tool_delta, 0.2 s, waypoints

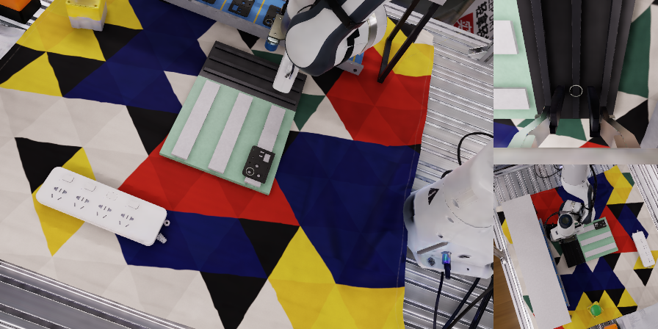R 216 718 602, 0 100 0, 30 0 95, 26. Camera 743, 16 87 46, 98 -18 0

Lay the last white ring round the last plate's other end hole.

R500500500500500500499
